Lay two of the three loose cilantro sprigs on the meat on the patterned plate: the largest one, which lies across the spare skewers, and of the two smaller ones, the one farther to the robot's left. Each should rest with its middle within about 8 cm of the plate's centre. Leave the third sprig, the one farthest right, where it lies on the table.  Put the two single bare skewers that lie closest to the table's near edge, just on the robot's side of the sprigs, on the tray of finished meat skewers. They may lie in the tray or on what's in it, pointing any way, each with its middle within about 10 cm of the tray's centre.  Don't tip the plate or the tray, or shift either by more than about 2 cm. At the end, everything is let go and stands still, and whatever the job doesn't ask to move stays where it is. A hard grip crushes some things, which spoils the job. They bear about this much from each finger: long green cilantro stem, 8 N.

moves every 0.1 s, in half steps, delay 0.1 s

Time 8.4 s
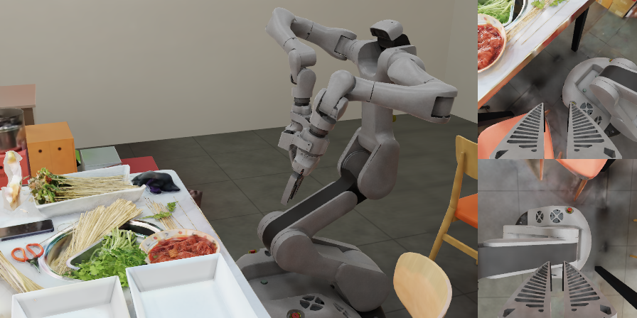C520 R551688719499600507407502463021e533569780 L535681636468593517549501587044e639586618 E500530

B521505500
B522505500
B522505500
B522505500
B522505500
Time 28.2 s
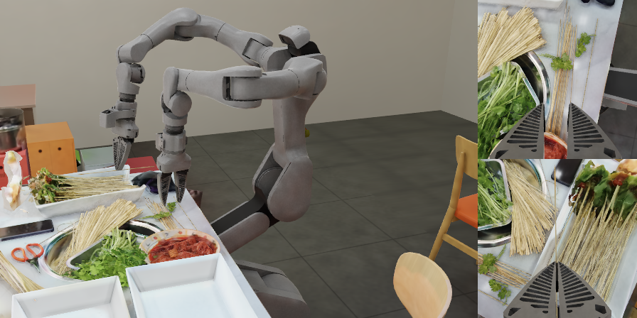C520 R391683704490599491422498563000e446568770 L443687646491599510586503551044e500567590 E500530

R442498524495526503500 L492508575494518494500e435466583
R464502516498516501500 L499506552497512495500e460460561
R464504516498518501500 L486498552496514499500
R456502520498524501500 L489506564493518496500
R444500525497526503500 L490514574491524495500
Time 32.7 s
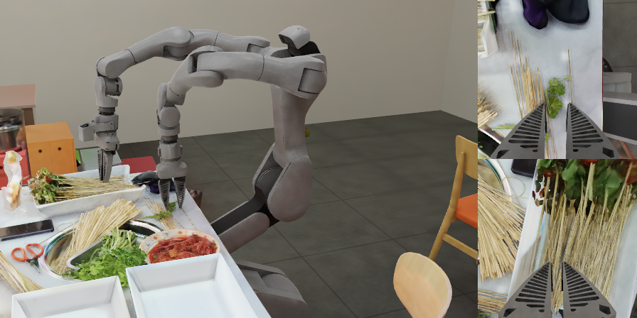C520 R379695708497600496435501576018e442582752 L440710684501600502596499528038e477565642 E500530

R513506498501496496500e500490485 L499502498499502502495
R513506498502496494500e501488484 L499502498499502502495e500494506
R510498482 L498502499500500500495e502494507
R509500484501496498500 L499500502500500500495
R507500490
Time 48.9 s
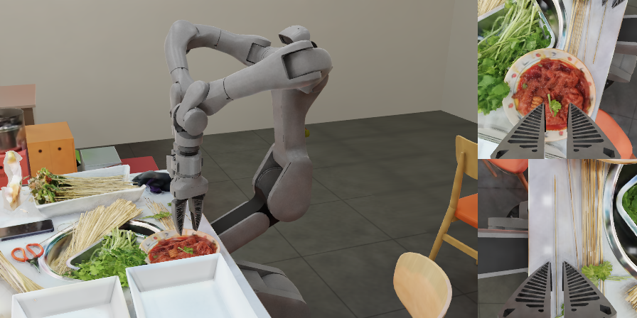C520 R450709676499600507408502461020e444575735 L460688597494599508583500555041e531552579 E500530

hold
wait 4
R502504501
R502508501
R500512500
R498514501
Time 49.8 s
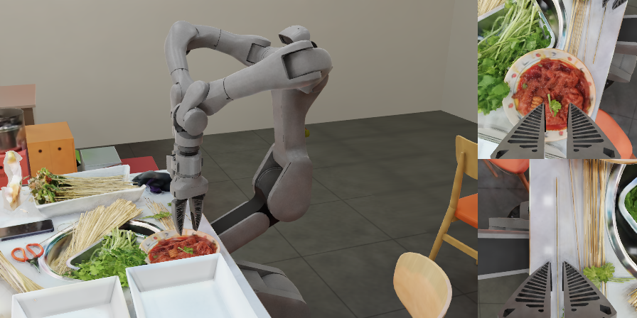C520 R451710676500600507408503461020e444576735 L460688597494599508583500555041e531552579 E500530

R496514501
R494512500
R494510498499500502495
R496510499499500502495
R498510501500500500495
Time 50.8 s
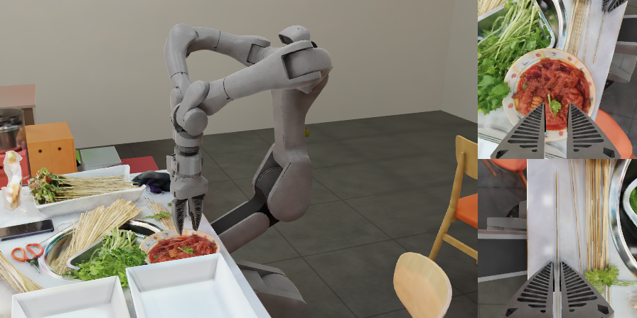C520 R451713676500600508408503461011e444578734 L460688597494599509583500555041e531552579 E500530

R498504501499500502495
R498502499499500502495
R502502501500500500495
hold
hold
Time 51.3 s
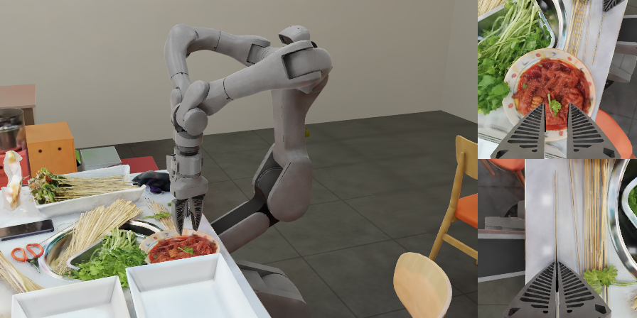C520 R450714676499600507408502461000e444578734 L460688597494599509583500555041e531552579 E500530

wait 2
R502502501501500498508
R502500501501500498514
R500498500500500500509
R498498499500500500509
R494500498
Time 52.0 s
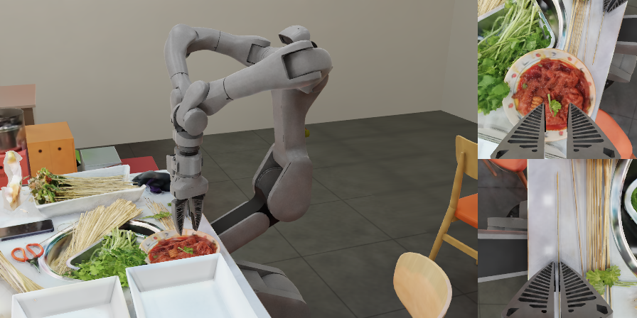C520 R451714676500600508408503461007e444578734 L460688597494599509584500555041e531552579 E500530

R494500498
R492500498
R492500498
R492500498
R492502498
R492502498
R492502498
R492504498
R492504498
R492504498499500502495
R492504498499500502495
R494502498
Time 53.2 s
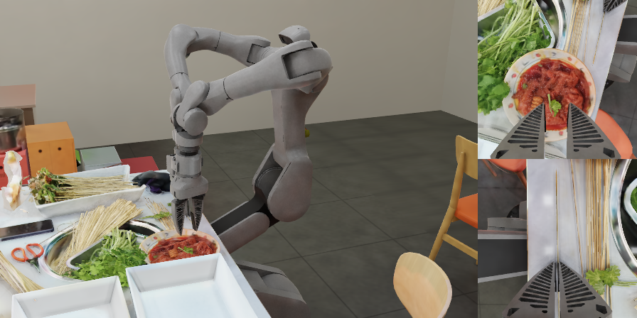C520 R451714676500600508408503461002e444578734 L460688597494599509584500555041e531552579 E500530

R496500501
R496500501
R496500501
R496500501
R496500501
R496500501
R496500501
R496500501
R496500499
R496500499
R496500501
R496500501
R496500501
R496500501
R501496502
R507494504
R510486507
R508478507
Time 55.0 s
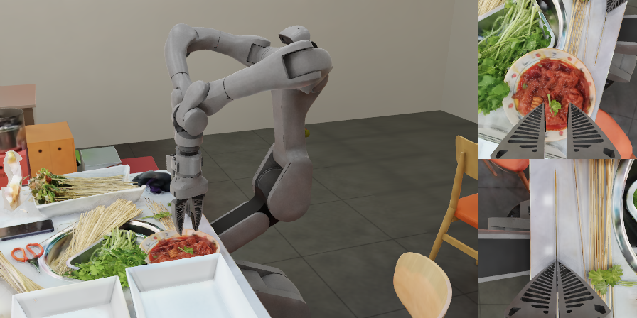C520 R452713677500600508408503461000e444577735 L460688597494599509584500555041e531552579 E500530

R502466507
R498460508
R491462508
R489466509
R492478506
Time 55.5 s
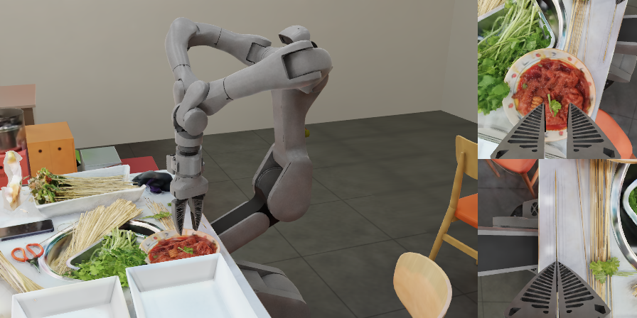C520 R454707679500600508408503461000e444573737 L460688597494599509584500555041e531552579 E500530

R494488500
R496494499
R496494499
R496494499
R496494499
hold
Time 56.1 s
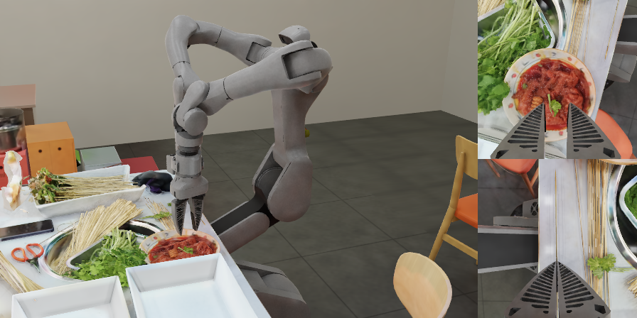C520 R453705680500600508408503461000e444571738 L460688597494599509584500555041e531552579 E500530

hold
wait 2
R494486506
R490474514
R474458523
R463446531
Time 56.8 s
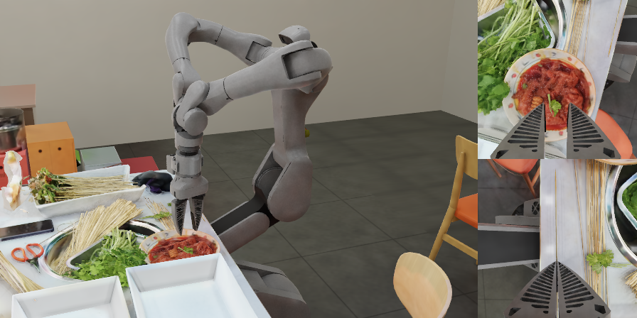C520 R453701682500600508408504461000e444568741 L460688597494599509584500555041e531552579 E500530

R469464520
R458474521497514503500
R445476529495526503500
R453480523495522503500
R448486520495524503500
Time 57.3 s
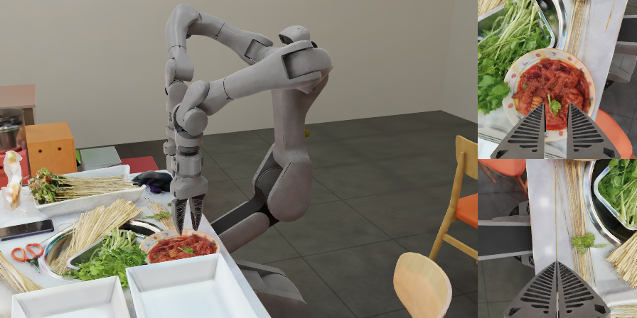C520 R444692687500600505405501470000e445563751 L460688597494599509584500555041e531552579 E500530

R437490523495532503500
R448494520497526503500
R447494517497524503500
R437494523495530503500
R446494519495524503500
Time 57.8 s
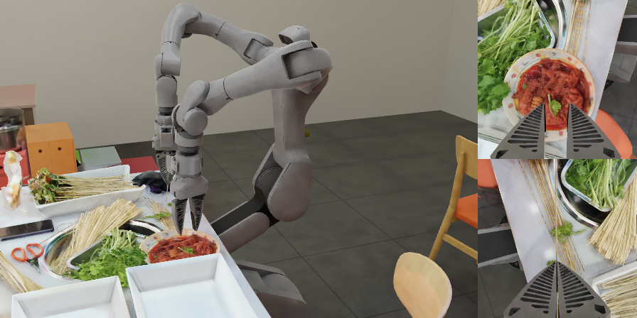C520 R432690691499600501400499491000e445563759 L460688597494599509584500555041e531552579 E500530

R446494519496526501500
R437492523495532503500
R448496520497524503500
R448496520496524501500 L496500513
R437494523495532503500 L489502528
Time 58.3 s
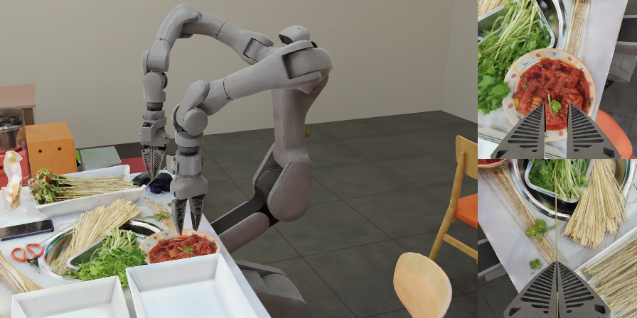C520 R421688695497600497401497513000e446564765 L460687597494599509583500555041e530552579 E500530

R448496520497526503500 L493504523501502498500
R449496518496524501500 L491506535499506498509
R437494523496532501500 L479502554499506498509
R448498520497524503500 L487506542499504498505
R457500518497520503500 L489510543497504497509
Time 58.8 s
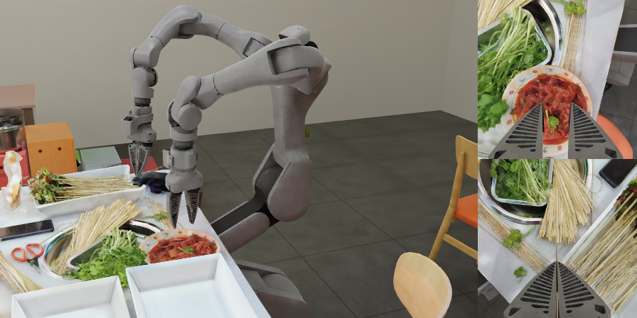C520 R408685699494600494407497536000e446565768 L456687607495599509585500552049e523551583 E500530

R454500520496524501500 L479506556496506499508
R444498518496528501500 L476506564497508497505
R444498518495526503500 L477508562497508497509
R444498518495526503500 L474508563497508497509e441510534
R446498519495526503500 L476508564497508497505e443510537
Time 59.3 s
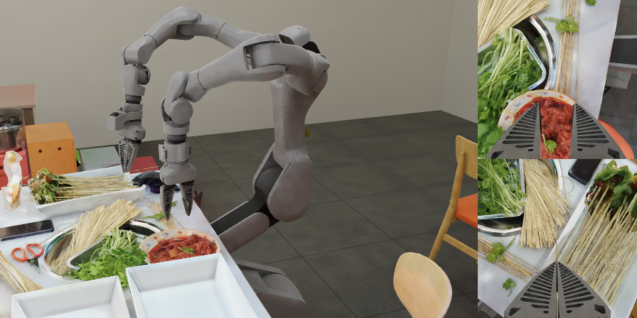C520 R397684702491599492416497554000e446567770 L450687622496600507588500547061e511550589 E500530

R462500514498516501500 L490510539
R464500514498516501500 L485508541496504499509
R457500516498522501500 L477504556496504499509
R448500520498526501500 L473506567497508497505
R462502514498518501500 L483506541
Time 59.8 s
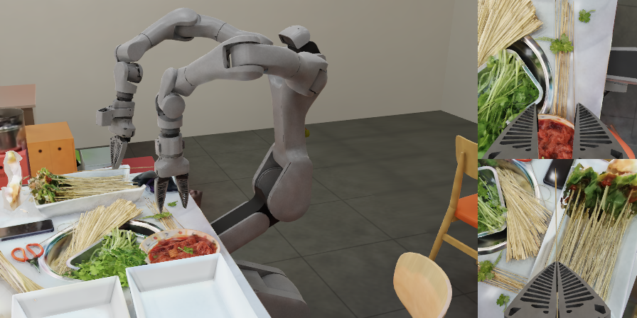C520 R388682705489599490427499568000e446568770 L445688636498600505590500543071e500551598 E500530

R464502514498518501500 L485508543498504499509
R457502516497522503500 L479510556498506499509e460498557
R448502520497524503500 L474512565497508497506e453500573
R464504514498516501500e494520498 L478506544498506499500
R464512516499516502500e494524498 L484516545498504499505
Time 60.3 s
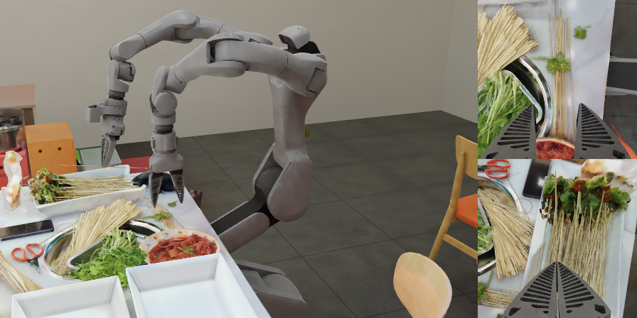C520 R379681707486598489440500580000e445570769 L439690649499600503593500538080e490552611 E500530

R463520518498522501500 L480528552498502499505
R459520517498522501500 L477532560498504499500
R470514510498514501500 L487522536e478508545
R476526509500506500500 L492524527e484508539
R476534511 L484524524
